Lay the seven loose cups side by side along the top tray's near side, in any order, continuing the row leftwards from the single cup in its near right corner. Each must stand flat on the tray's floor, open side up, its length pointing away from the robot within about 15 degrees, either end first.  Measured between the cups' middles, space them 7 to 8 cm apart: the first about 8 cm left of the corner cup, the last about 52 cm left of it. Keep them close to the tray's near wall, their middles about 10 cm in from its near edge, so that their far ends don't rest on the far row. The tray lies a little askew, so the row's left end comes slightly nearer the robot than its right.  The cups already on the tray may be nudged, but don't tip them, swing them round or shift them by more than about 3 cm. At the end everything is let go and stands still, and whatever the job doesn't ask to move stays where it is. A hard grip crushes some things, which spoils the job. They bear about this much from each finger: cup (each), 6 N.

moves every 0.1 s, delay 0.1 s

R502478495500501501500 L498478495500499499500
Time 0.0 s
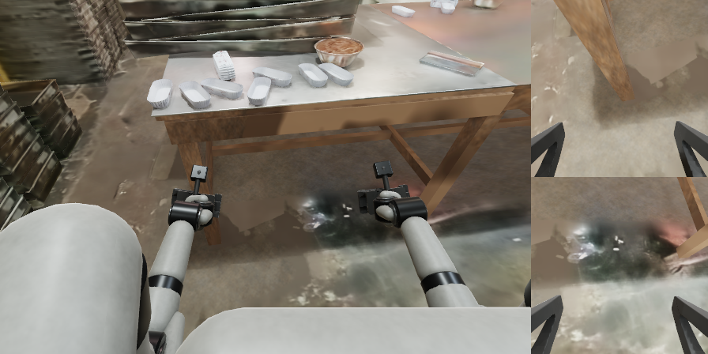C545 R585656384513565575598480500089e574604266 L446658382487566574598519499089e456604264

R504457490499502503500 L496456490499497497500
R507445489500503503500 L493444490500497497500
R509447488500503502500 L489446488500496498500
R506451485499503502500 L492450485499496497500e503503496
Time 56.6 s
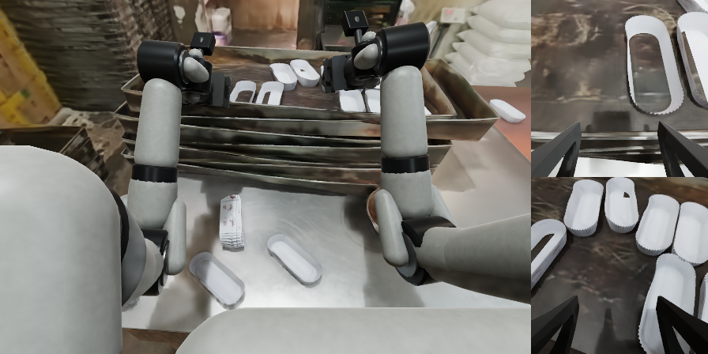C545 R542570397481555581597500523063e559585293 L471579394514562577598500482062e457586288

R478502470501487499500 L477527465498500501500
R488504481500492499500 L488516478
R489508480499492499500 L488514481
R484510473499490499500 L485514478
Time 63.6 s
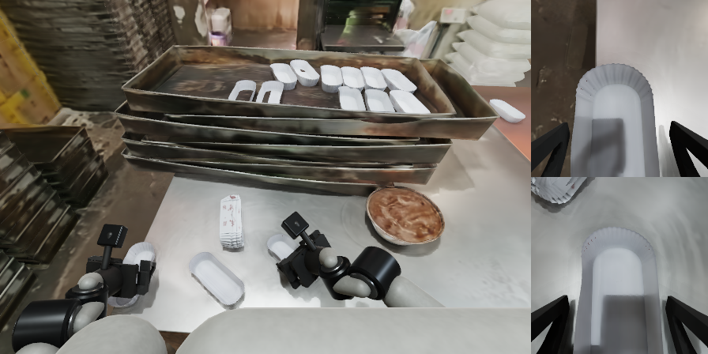C545 R515647326454573551574499568079e592599242 L425645321507572569599500489082e443594206

hold
hold
R500500500500501500477 L500500500500500500477
R500500500500501500477 L500500500500499500477
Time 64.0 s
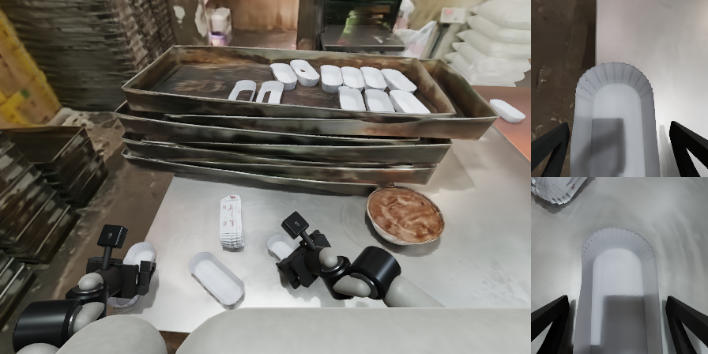C545 R515647327454573551574499568074e592599242 L425646321507572569599500489076e443594206

R500500500500500500487 L500499500500499500488
hold
hold
hold
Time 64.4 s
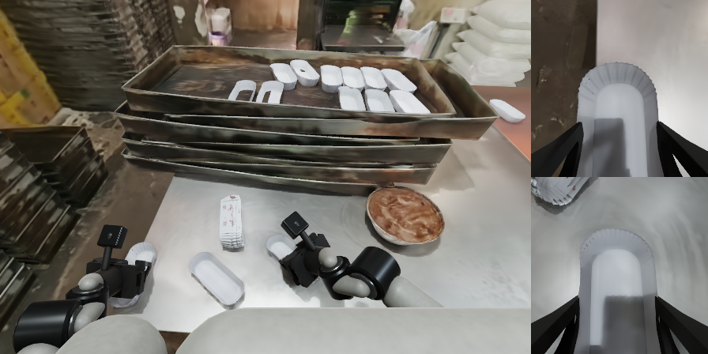C545 R515647326454572551574500567057e592599242 L425646321507572570600500490059e443594206

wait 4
R500491501 L500492501
R500483502 L499483502
R499470507 L497471507500501499500
R498464512 L496462513501503499500
R493456526502501501500 L494456527502506498500
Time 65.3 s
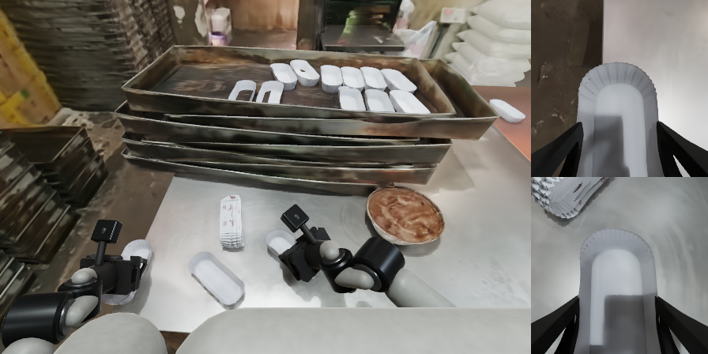C545 R515640327453573550573500568057e591599244 L424640321507573568600499491059e442594208

R488453536504502503500 L493455538502507498500
R488451541505503504500 L496453545504507499500
R488451538505503504500 L497453544504505501500
R491451536506504503500 L504454541504505501500
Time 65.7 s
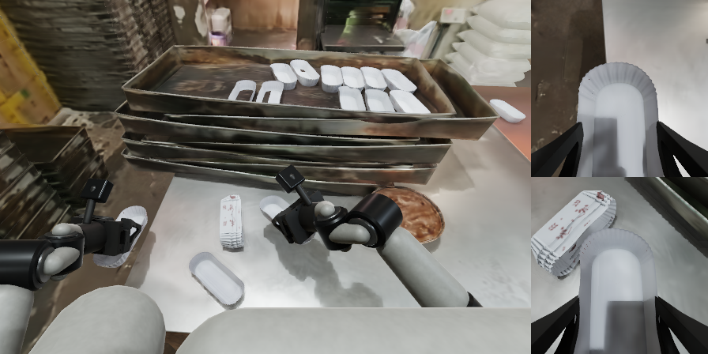C545 R510619342451567556575500566057e584601256 L422621337514570570599498483059e433593223

R492449535506504504500 L509453541504505501500
R495448533506504504500 L511453539504504501500
R496446531507505504500 L510452539504503501500
R497445529507506504500 L511452539504503501500
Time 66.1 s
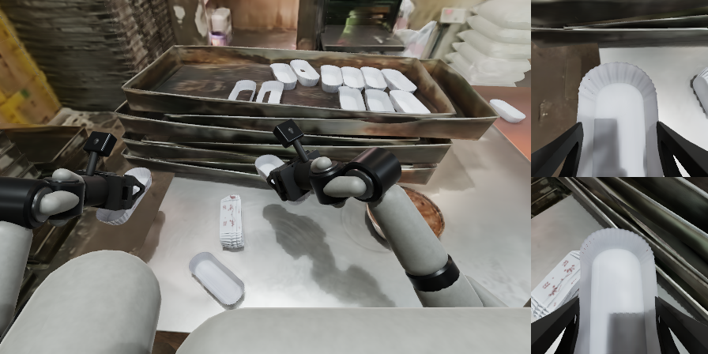C545 R508602354451560563579498562057e576600266 L427606350518568571597498478059e427590237

R499445528507506505500 L512451538504503501500
R503446529507507505500 L514450538504503501500e487474544
R504447529507508504500 L514451538504502500500e489471543
R508454535505511504500 L515453539503502501500
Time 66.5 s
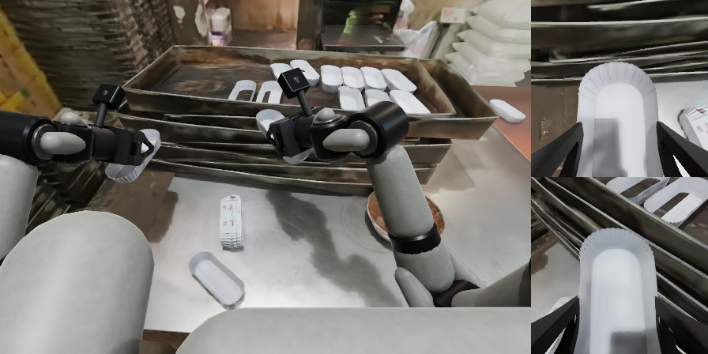C545 R509581366454550573584498554057e567597277 L433589365521565573597499474059e423583255

R512459541504513504500 L516455540503502501500
R515473540501514502500 L516462536
R513482534500512501500e471485517 L513470532
R514488532499512500500e472486514 L513477530
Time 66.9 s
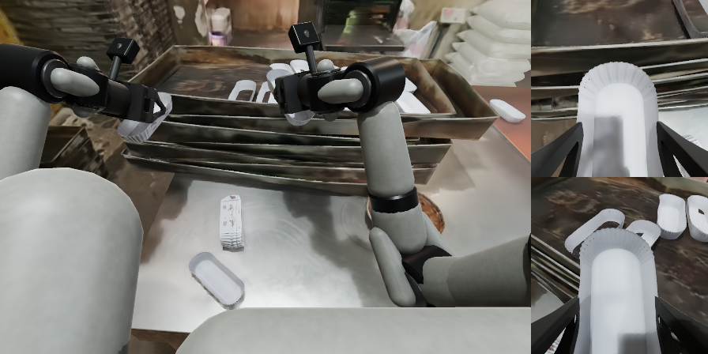C545 R515567382467545583593499538057e557591287 L439575379522564574596501471059e423572270

R506492519498506501500 L508484520e501481517
R507494518497506501500 L509485521e502480517
R514496524496510500500 L511488528500499500500
R518497529495512499500 L516488533500498500500
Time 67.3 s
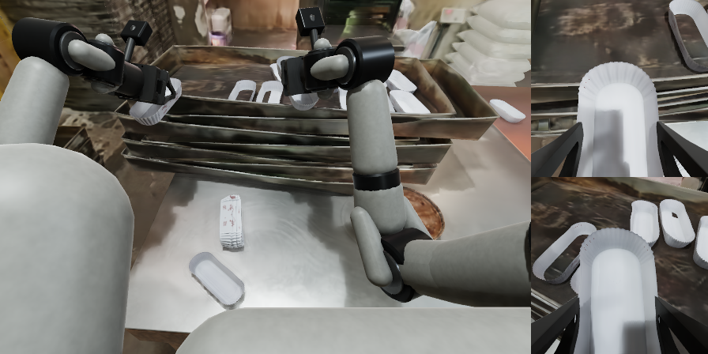C545 R519565392477548585597501526057e549586291 L444572388521565573596500472059e425566279

R509494517497507500500 L512486522
R510495514497507500500e480486507 L513488522501499500500
R515500517495510499500e477482508 L515494527498497500500e516479523
R513504520492509501500 L523493532498497500500
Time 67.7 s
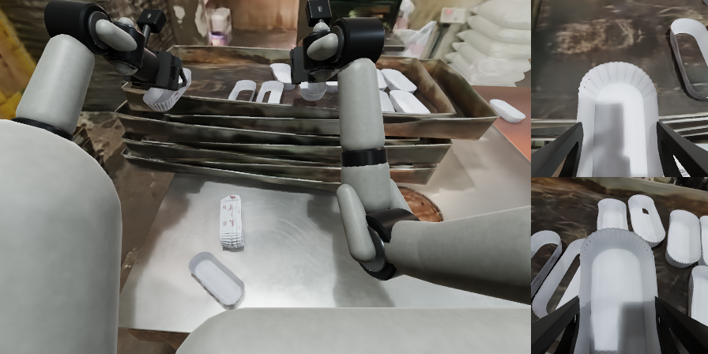C545 R527565400490553584599500512057e543580296 L449570398519566573597500475059e431560288

R507499512496505500500 L517487521
R512498509496507500500 L515488521501499500500
R515502510493509500500 L516498525498497500500
R518503512492509500500 L524499528497497500500
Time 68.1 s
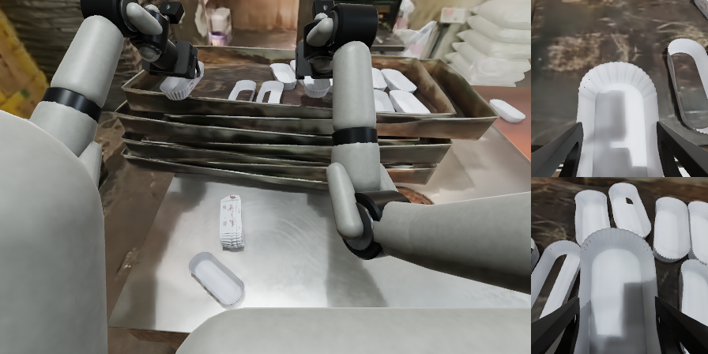C545 R532568406498560580600502502057e538573299 L455569407516568571598500478059e439553296

R508497507496505499500 L520493520
R507497504496505499500e488483504 L516491517501499500500
R509501503495505500500e487483503 L511497515499498500500
R504501503496503502500 L513500514
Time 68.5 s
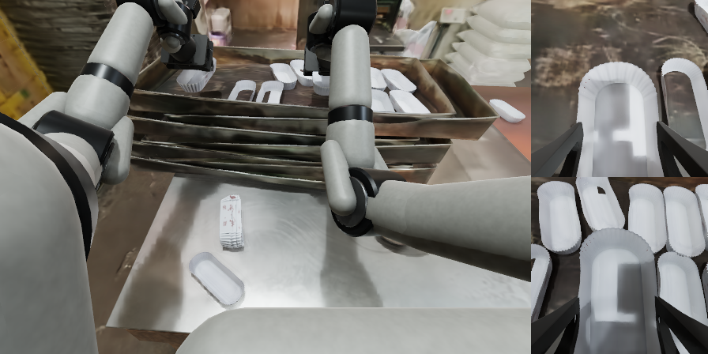C545 R539570408508568573599500490057e535565302 L461569416512571569599500483059e449546303

R501498503497501501500 L515498512500500500500
R503498502497502500500 L511496510
R504499501498502500500 L509497507500499500500
R503499501498502500500 L508498506
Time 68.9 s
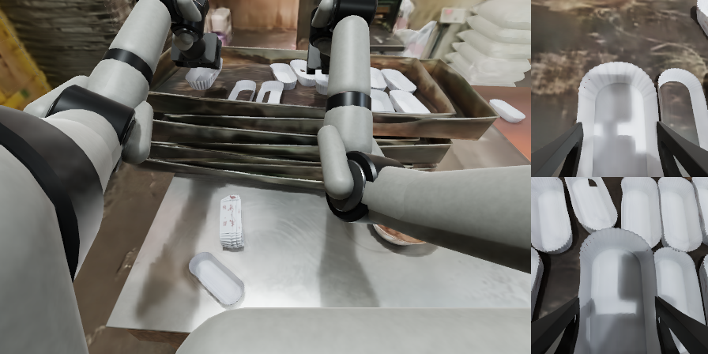C545 R540570409508570571599501488057e533561303 L465570419511572569599500484059e455541306

R504499501 L507497507
R504498501498502499500 L505497507500499499500
R504499501e494489501 L506497507
R503499501 L507495505
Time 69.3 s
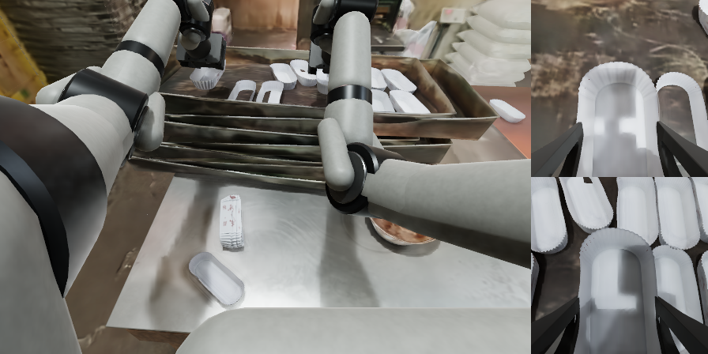C545 R542571410510572568599500485057e533559304 L467571421509573568599501485059e459538308

R495498501 L504494503
R496498501 L500496502
R497499500 L499497501
R497499500 L499497501
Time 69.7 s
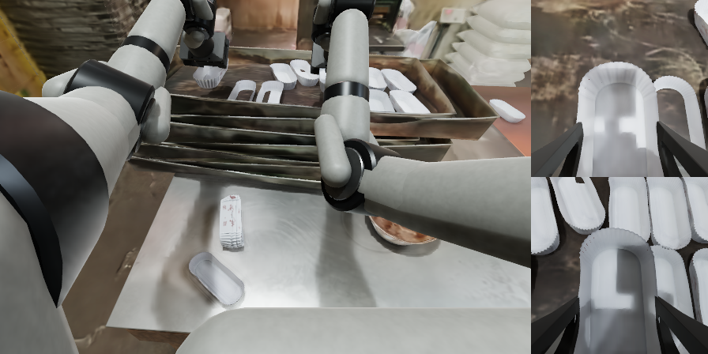C545 R543570410512572568599499484057e531558304 L468570422510573568599501485059e461536308

R497499500 L499497501
R497499500 L499498501
R498500500
L500498501
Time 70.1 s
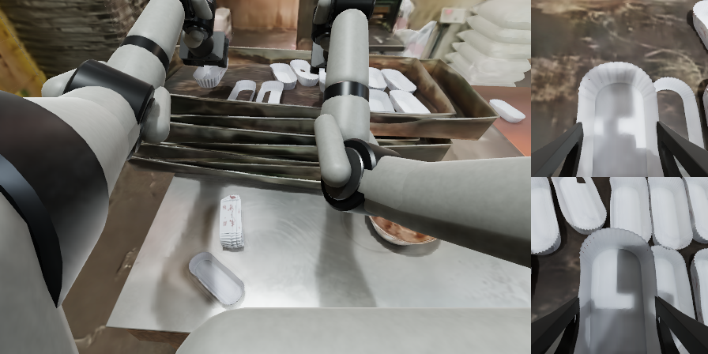C545 R543570410511572568599499485057e531558304 L468570422510572568599500485059e461536308

hold
hold
hold
hold
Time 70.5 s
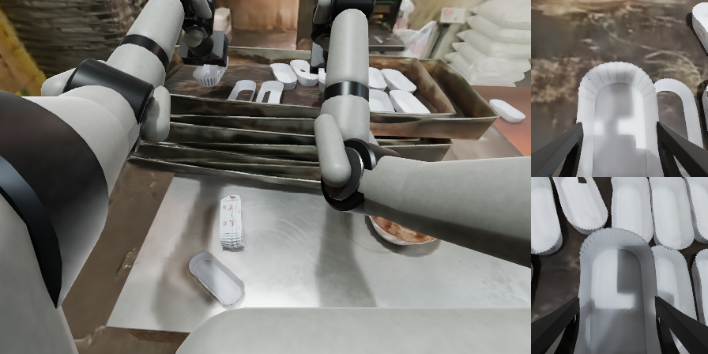C545 R542570410511572568599500485057e531558304 L468570422510572569599500485059e461536308

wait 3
B505500500
B510500500
B510500500
B508500500
B505500500
hold
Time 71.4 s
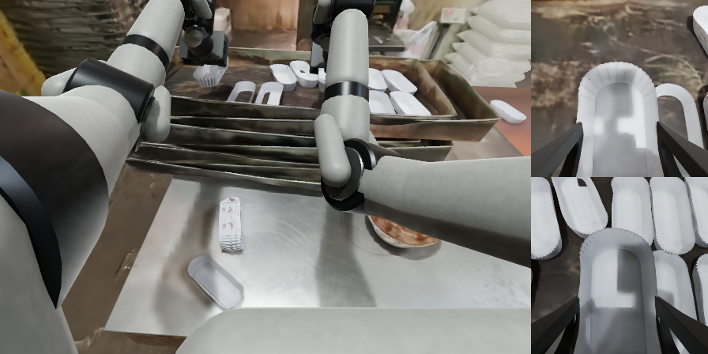C545 R538571415510572568599500486057e528558309 L464570427510572569599500486059e458537313

hold
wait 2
R498512501500501500500 L499512499
R497525502 L498524499500500501500
R498522500 L498524498
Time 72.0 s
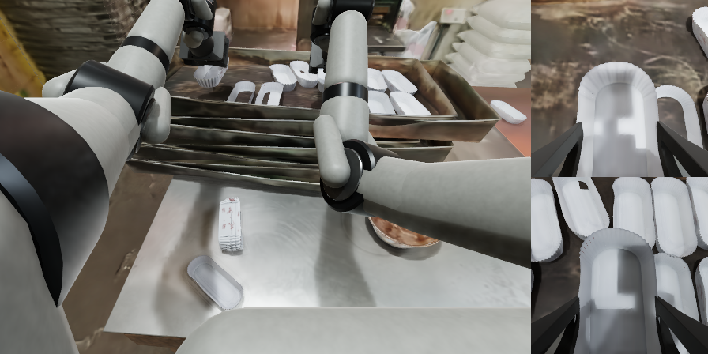C545 R537574416508571569599502486057e528559308 L465573427511571570599499485059e457539312

R502521499 L496524497
R502517500 L498520498
R502517500 L500519499
R503514499 L499516498
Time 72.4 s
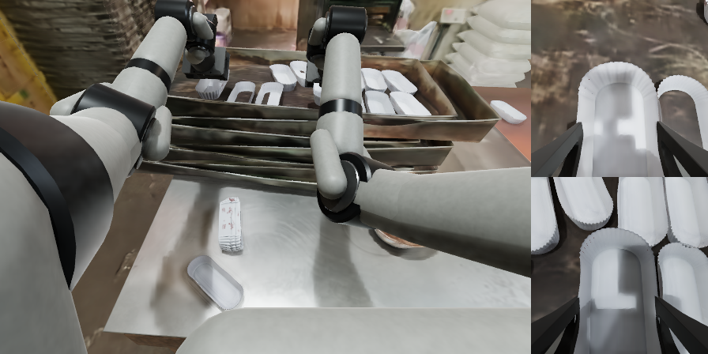C545 R536581416508572569599501486057e527563307 L464580427510572569599499486059e456543312

R504509500 L498514498
R503507501 L499511500
R503508500 L499511500
R502510499 L500511499
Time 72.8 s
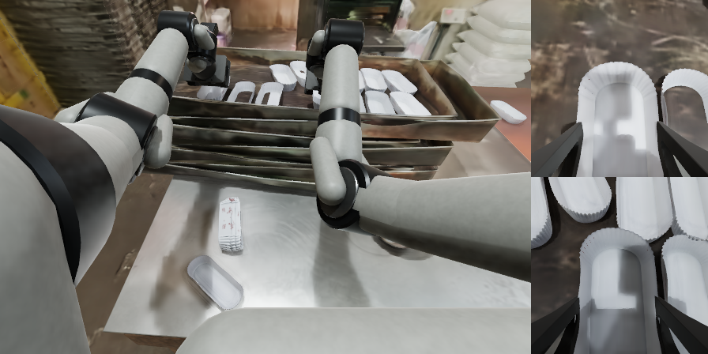C545 R537585416508572569599502486057e527565306 L464583427511571569599499486059e456546312

R502508499 L500512498
R502507500 L500512498
R503508500 L500511499
R503506499 L500509499
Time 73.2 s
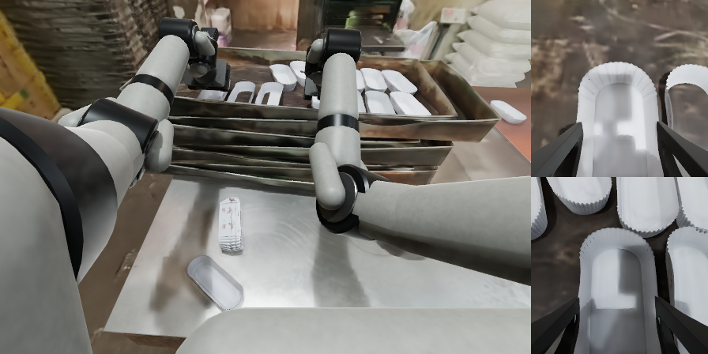C545 R537588416508572569599502486057e527566306 L464586427510571569599499486059e456547312

R502503499 L501507498
R502502499 L501506498
R503502499 L501506498
R503502499 L501505498
R502502499 L501505498
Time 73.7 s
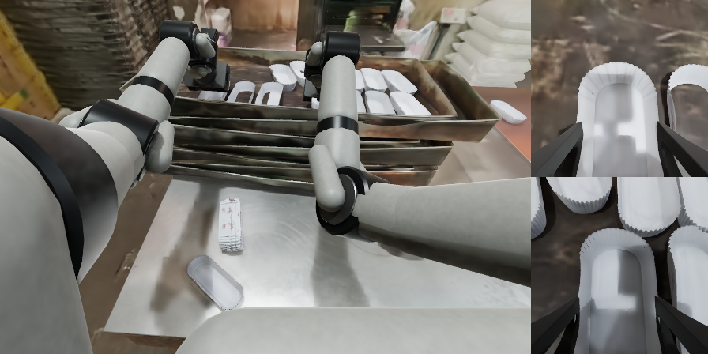C545 R536589416509572569599501486057e527567306 L464587427510571570599500486059e456547312

R502501499 L501504498
L500503499
L499503499
L500502499
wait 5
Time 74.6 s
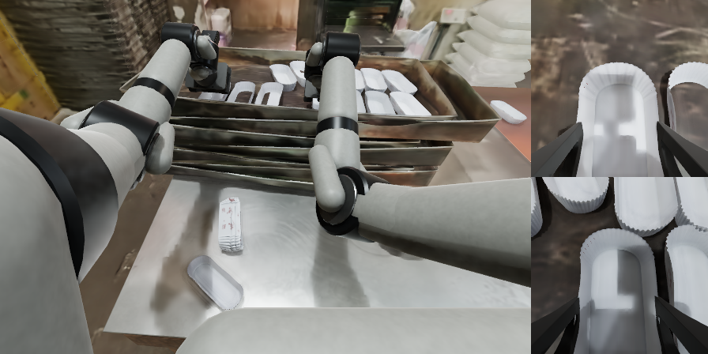C545 R537589416510572569599501485057e527567305 L464588427510571570599500486059e456548312

R499500500499500500506 L500500499500501500506
R499500500499500500506 L500500499500501500506
R500498501
R502496501 L499493502
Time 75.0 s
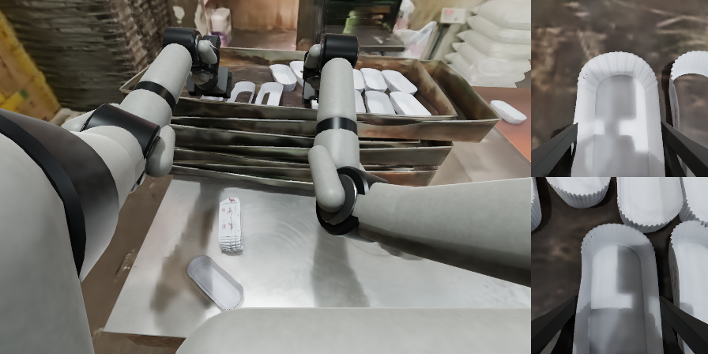C545 R536591416510573568599500486062e527567306 L464591426510573568599500485064e456548311

R500496501 L500493502
R499497501 L500495502
R500491501 L500489502
R501485501 L500482502
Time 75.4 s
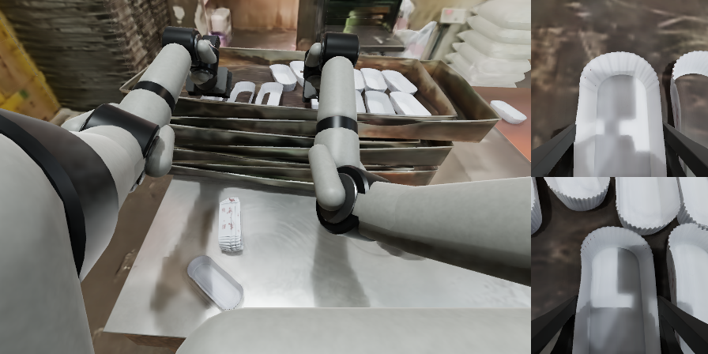C545 R537590416510573568599500485062e527566306 L464590426510572568599501485064e456548311

R498473502 L500472501
R497466502501499500500 L499464501
R488465495506494500500 L494469493502500500500
R479469488510489500500 L491475486503500499500
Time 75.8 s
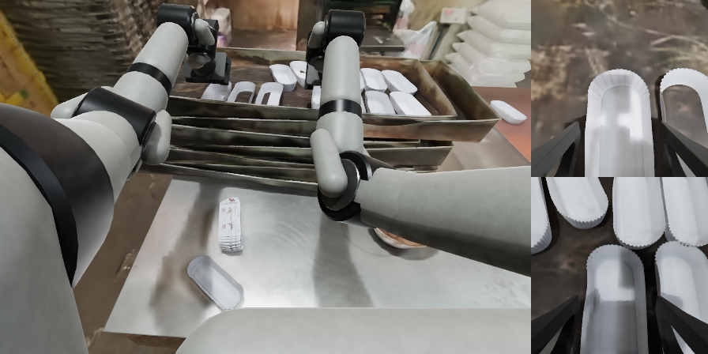C545 R537579416510571570599500486062e528563307 L464579426511572569599501484064e455545311

R482486489507490500500 L487493486
R487505484504491500500 L482504482499499500500
R479504479507489500500 L483500478501500500500
R478501483506490501500 L487496484
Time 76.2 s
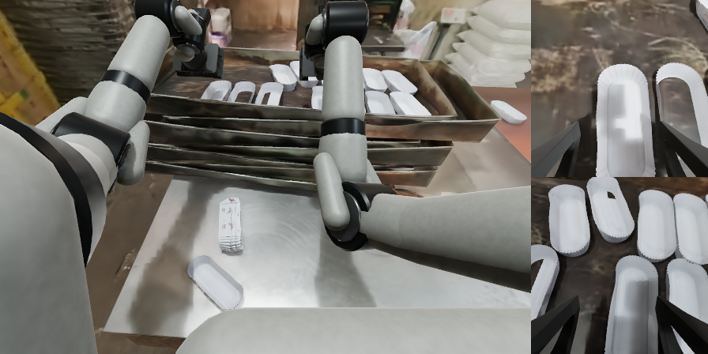C545 R529570411501561579600499500062e530572303 L461574420512570570599500483064e447550308

R482505481504491502500 L486499486e491519491
R480505476505489501500 L487499483501500500500e491522490
R476506475505488501500e518526483 L491501482
R480510474503489500500 L492504482
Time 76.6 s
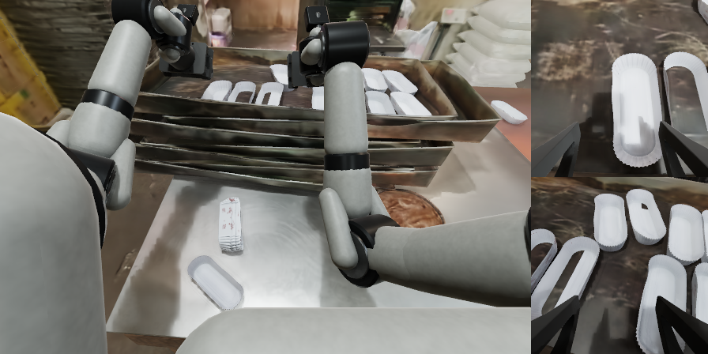C545 R520568403487552584599501515062e534583297 L457571413512568572599501483064e442558304

R484510471503491498500 L488503482501500500500
R480510468503489499500 L487501482
R487509480501493500500 L490503488
R489513480499493499500 L491504488
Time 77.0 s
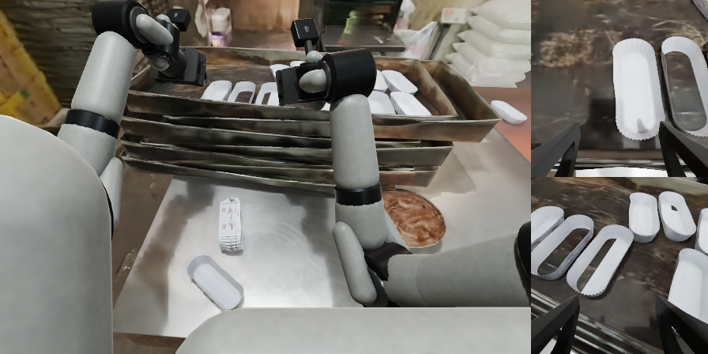C545 R513570392477547585596498527062e541591291 L454572407513567573598500482064e437564299

R484516474499491499500 L492501484501499500500
R480519467499489499500 L488502481502499500500e495520486
R489516480498493499500 L491505488
R491518481497494499500 L494509488
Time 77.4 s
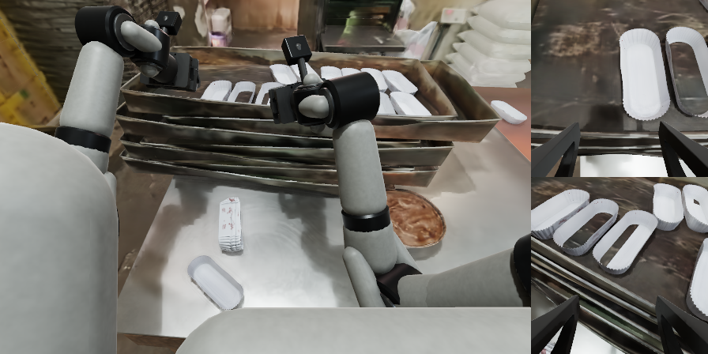C545 R508575383469548582593497537062e545597285 L451572401513566574598501482064e435569295

R488522477497493499500 L493507485
R485529471496492499500 L490507482501499500500
R491522481496495500500 L493506488
R492519483496495500500 L496511489
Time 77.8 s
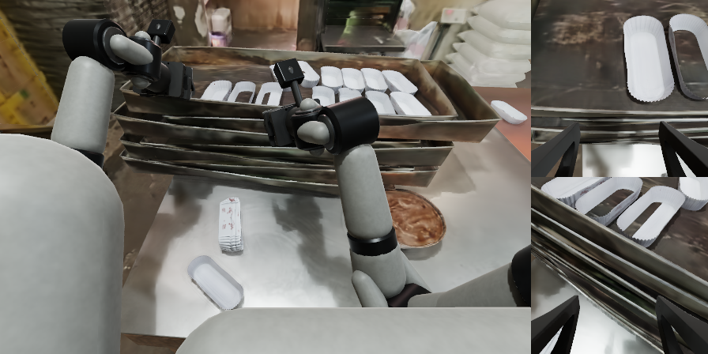C545 R505583375465551578590496543062e548600280 L448574396513565575598501482064e434574291

R489522479497493499500 L494513488
R486529473496492499500 L492515486
R492524481496495499500 L493511490
R492520483497495500500e512504490 L495511492499498500500e504512493
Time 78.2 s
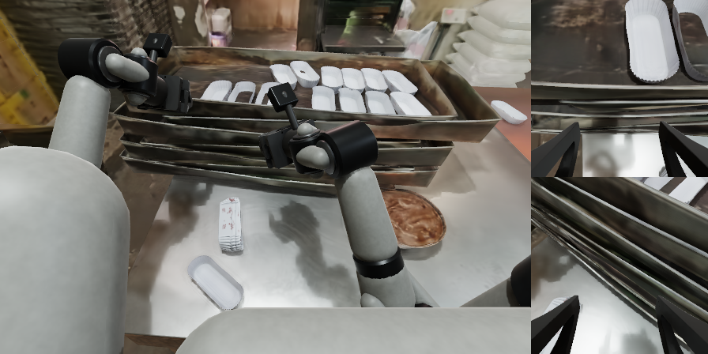C545 R502593367461556573587497549062e553604273 L446579390513566574598501483064e433579286

R489521479497495499500e514504488 L495513491e505515491
R493529476496496497500 L497517489
R494521483497496499500 L499515492
R495519484498497499500 L497513493500499500500
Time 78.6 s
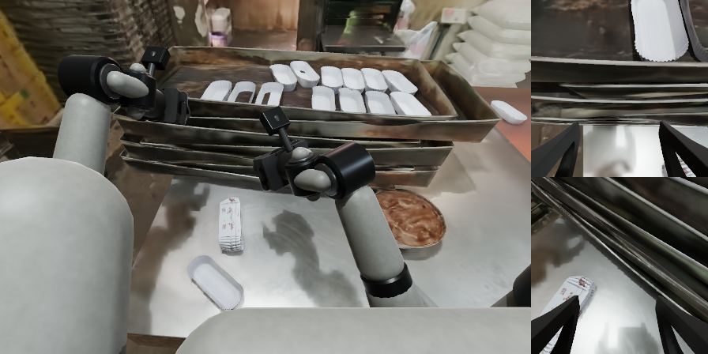C545 R499600360457559568584498554062e556605269 L445584387511566574599501484064e434583283

R492522480497496499500 L496512493501498500500
R491529474496495498500 L494517490
R497520484497497498500 L495514493
R496519483498497498500 L495512494499498500500
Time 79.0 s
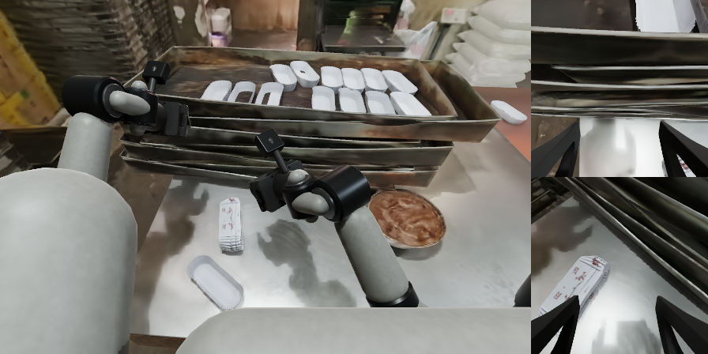C545 R496609353455563564581499559062e559607263 L445590384511566574599500485064e434587278

R495522480498497498500 L495512493
R494530474496496498500 L495517491500498500500
R498521483497498498500 L496514494
R497520483498498498500 L496512494
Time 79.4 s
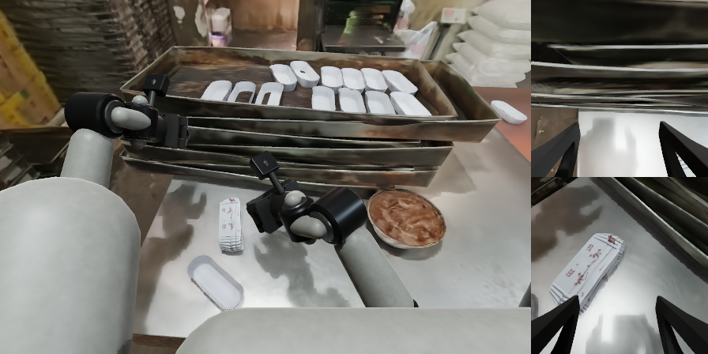C545 R494617345453566559578499562062e563608258 L444595381511567573599499486064e434589274

R496523479498497498500 L495512493501498501500
R496529475496497497500 L495517491e506512487
R498522482497498497500 L496515493499498500500e506509491
R498516487498498499500 L499510496
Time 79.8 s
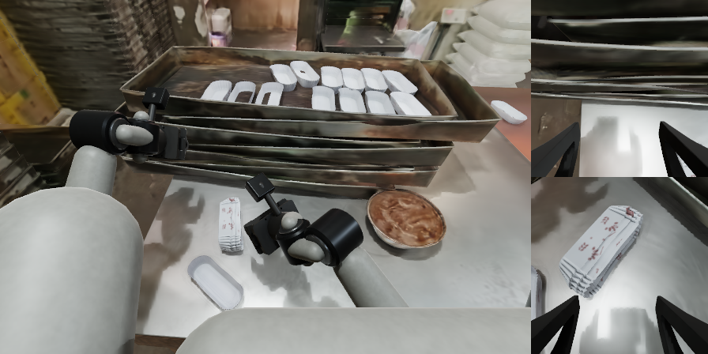C545 R493625338453569555576500565062e565608253 L442601379508567574599501488064e434592270

R499515488499498499500 L499507496500499500500
R498516486498498498500 L497508496
R498514488 L497508496
R498510492 L497505498500498500500
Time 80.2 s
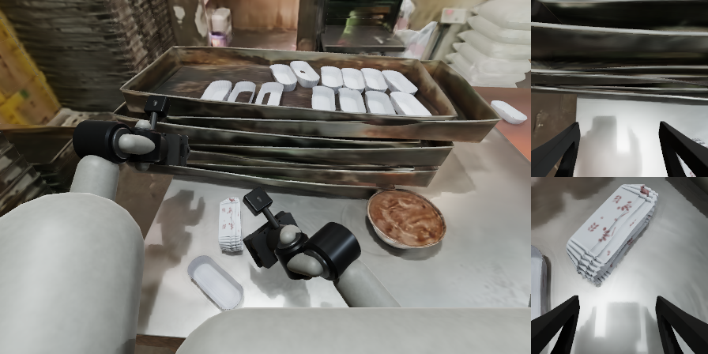C545 R492631334453571553574500567062e567608250 L443604377509567573599500488064e435594268

R500509493499499499500 L497504498
R499508492 L497503498
R498507493 L497503498
R497507492499499499500 L497502499
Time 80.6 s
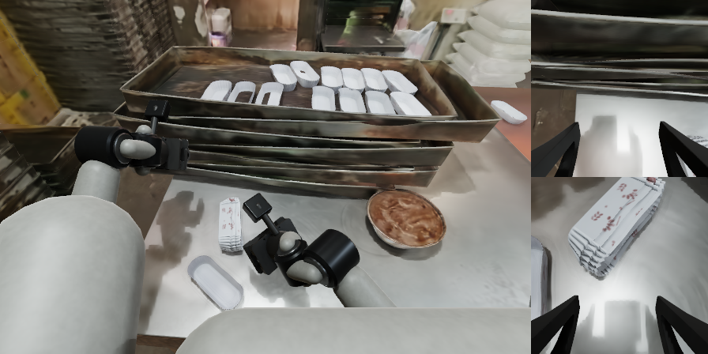C545 R492633332453571552574499567062e568608248 L442606376508568573599499489064e435595267

R498508493 L497502499
R500505495 L497502499
R500503497 L497500499
L497498500
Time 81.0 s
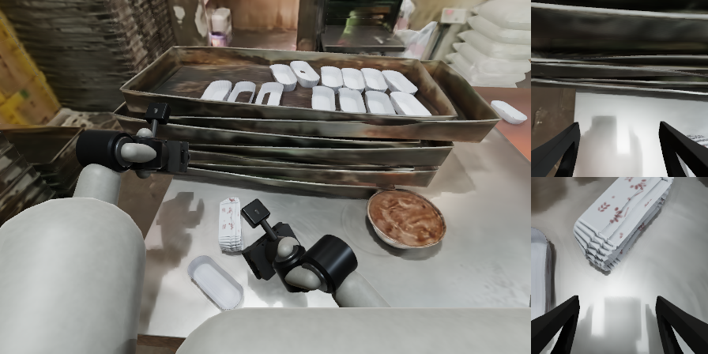C545 R492635330453572551574500568062e568608247 L442607376508568573599499489064e436595266

L498498500
L498499500
L498499500
L498499500
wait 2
